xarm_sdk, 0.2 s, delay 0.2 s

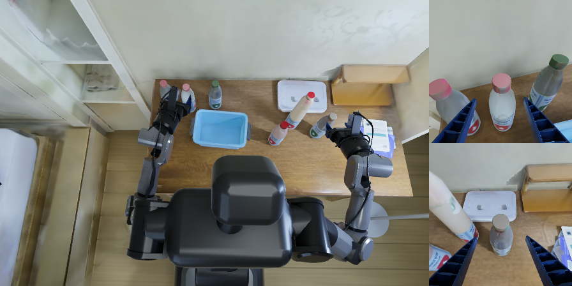R 398 -463 238, 79 0 -62, 0 -100 0, 73. L 539 188 217, 89 -24 -38, -26 -97 0, 67. Camera -12 35 1261, 30 1 -95, 1 -100 0
right.set_servo_cartesian([398.2, -463.4, 237.9, -179.8, -51.7, -0.2])
right.set_gripper_position(614)
left.set_servo_cartesian([539.0, 187.7, 217.2, -179.9, -67.8, -15.1])
left.set_gripper_position(560)

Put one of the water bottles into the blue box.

right.set_servo_cartesian([398.1, -463.4, 237.9, -179.8, -51.7, -0.2])
right.set_gripper_position(609)
left.set_servo_cartesian([580.6, 173.7, 201.2, -180.3, -68.1, -14.6])
left.set_gripper_position(406)
